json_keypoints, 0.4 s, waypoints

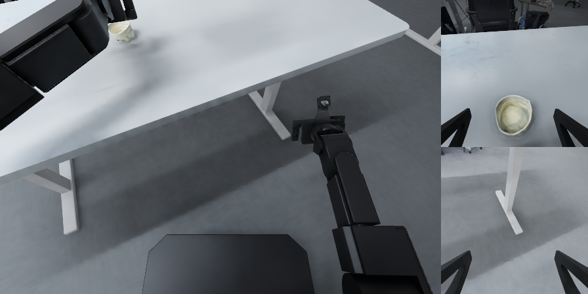R 605 -268 -161, 84 -8 -53, 1 -99 16, 99. L 778 314 97, 88 22 -41, 25 -97 1, 99. Base. Camera 219 23 353, 49 0 -87, 0 -100 0
{"right": {"points": [503.9, -258.0, -96.6, 604.4, -208.8, -170.3, 605.3, -326.5, -151.1]}, "left": {"points": [671.9, 287.3, 147.1, 792.4, 256.5, 97.8, 763.1, 371.5, 97.0]}, "base": [0.0, 0.0, 0.000]}

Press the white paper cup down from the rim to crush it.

{"right": {"points": [503.8, -258.1, -96.6, 604.3, -208.9, -170.4, 605.2, -326.6, -151.2]}, "left": {"points": [656.5, 281.6, 152.3, 778.1, 249.7, 105.4, 749.4, 366.3, 105.4]}, "base": [-0.1, 0.0, 0.001]}
